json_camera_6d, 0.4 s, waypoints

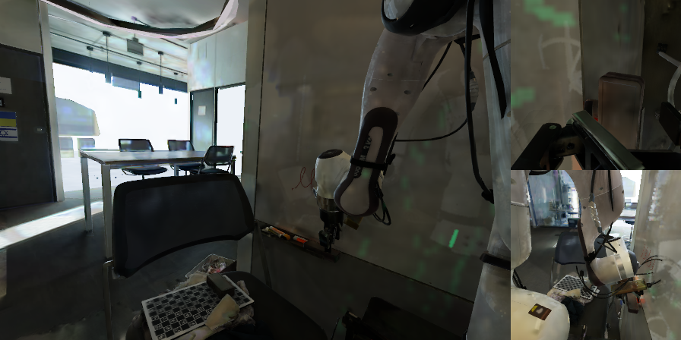R 272 261 725, 17 91 39, -65 40 -65, 67. Camera 535, 6 -99 -16
{"arm": {"position": [0.272, 0.261, 0.725], "rotation": [0.745, 0.143, -0.652, -0.646, 0.401, -0.650], "gripper": 0.067}}

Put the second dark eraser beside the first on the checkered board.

{"arm": {"position": [0.280, 0.306, 0.746], "rotation": [0.733, 0.147, -0.665, -0.656, 0.414, -0.632], "gripper": 0.068}}
